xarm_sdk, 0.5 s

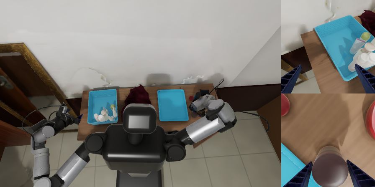R 320 -472 41, 21 -18 -96, -64 -77 1, 66. L 239 428 218, 77 -28 -58, -34 -94 1, 103. Camera -195 -33 1263, 49 1 -87, 1 -100 0
right.set_servo_cartesian([320.0, -472.3, 40.5, 179.6, -16.2, -39.8])
right.set_gripper_position(542)
left.set_servo_cartesian([238.9, 427.6, 218.4, 178.5, -54.9, -18.4])
left.set_gripper_position(850)

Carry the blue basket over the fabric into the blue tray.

right.set_servo_cartesian([319.3, -472.1, 52.2, 179.6, -16.1, -39.6])
right.set_gripper_position(552)
